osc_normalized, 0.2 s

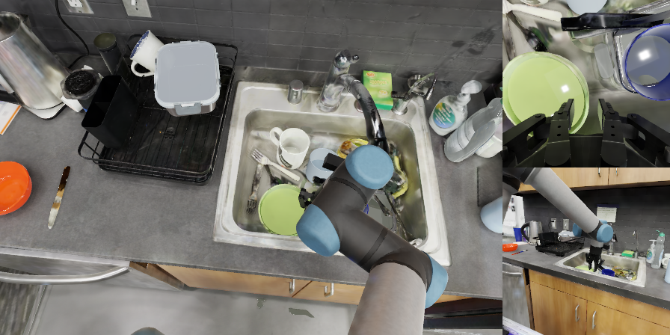R 541 -218 -9, 4 13 -99, -34 -93 -14, 30. Camera 285 -57 753, 45 0 -89, 0 -100 0

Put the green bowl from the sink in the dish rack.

[-0.004, 0.007, -0.052, 0.000, 0.000, 0.000, 0.30]
